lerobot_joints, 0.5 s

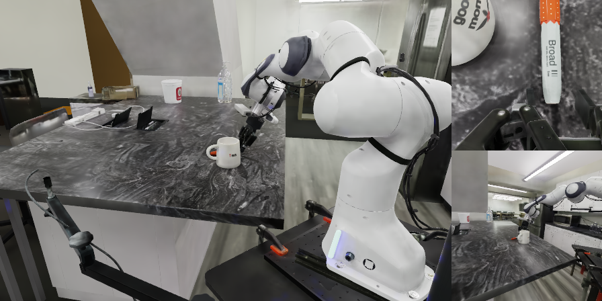R joints -33 65 9 -63 25 123 67, 713 -251 20, 19 45 -87, 92 -38 1, 45. Camera -264 569 524, 74 -56 -38, -60 -80 0
{"j1.pos": -32.7, "j2.pos": 65.3, "j3.pos": 8.6, "j4.pos": -62.9, "j5.pos": 24.9, "j6.pos": 122.7, "j7.pos": 67.4, "grip.pos": 51}

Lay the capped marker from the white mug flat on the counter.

{"j1.pos": -34.3, "j2.pos": 56.1, "j3.pos": 7.8, "j4.pos": -66.7, "j5.pos": 24.3, "j6.pos": 116.7, "j7.pos": 68.8, "grip.pos": 50}
